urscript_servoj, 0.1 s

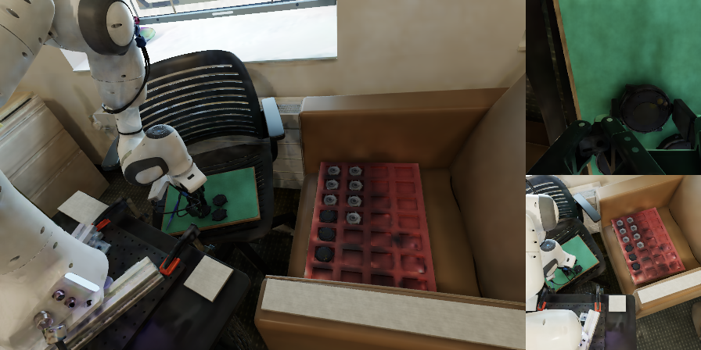R joints 9 70 13 -122 45 197 27, 382 100 -239, 1 -1 -100, 85 52 0, 53. Camera 21 -546 545, 52 48 -71, 52 -83 -19
servoj([0.1615, 1.2156, 0.2185, -2.1348, 0.7903, 3.4306, 0.4719])
rq_move(101)

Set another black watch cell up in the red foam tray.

servoj([0.1504, 1.2117, 0.2222, -2.1403, 0.7834, 3.4272, 0.4785])
rq_move(219)
